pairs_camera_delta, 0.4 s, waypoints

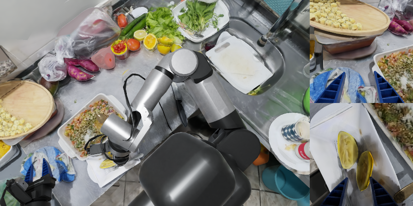R -152 210 852, -26 42 87, -16 -90 39, 33. L -429 230 764, -31 -69 65, 90 -43 -3, 46. Camera 959, 0 -28 -96

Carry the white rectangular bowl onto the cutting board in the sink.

R: position x=+18 y=-18 z=-10 rotation rx=-11.5 ry=+3.8 rz=+10.2 grip=-1 | L: position x=+19 y=+20 z=-1 rotation rx=-7.7 ry=+15.3 rz=+1.8 grip=-5
